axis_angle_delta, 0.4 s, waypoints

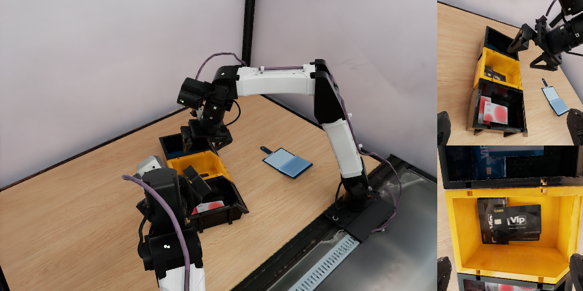R 368 -27 148, 26 12 -96, -35 -91 -21, 93. L 204 169 257, 73 -58 -37, -33 -77 54, 92. Camera -245 431 796, 58 -50 -64, -65 -76 0

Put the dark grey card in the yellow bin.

done
